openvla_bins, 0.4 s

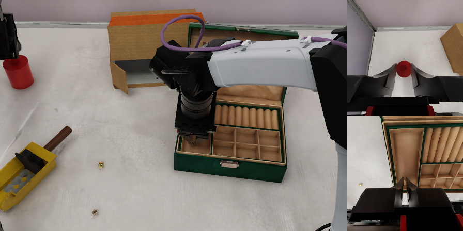R 42 48 825, 4 34 94, 99 10 -7, 7. L -399 -173 937, 3 -41 91, 100 3 -2, 39. Camera 699, 1 -67 -74

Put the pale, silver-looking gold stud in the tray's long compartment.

131 130 125 124 131 126 0 128 128 128 128 128 128 125
